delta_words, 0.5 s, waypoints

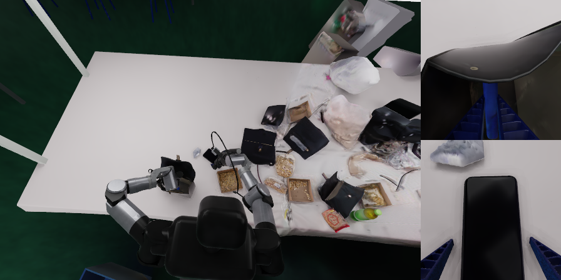R 54 1321 524, -46 80 37, 63 0 78, 103. L -266 1269 333, -25 95 18, 45 -5 89, 18. Camera 1338, 1 89 46, 100 -1 0

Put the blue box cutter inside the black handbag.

R right 1 tipaway 0 L left 1 down 3 tipaway 0 close 18
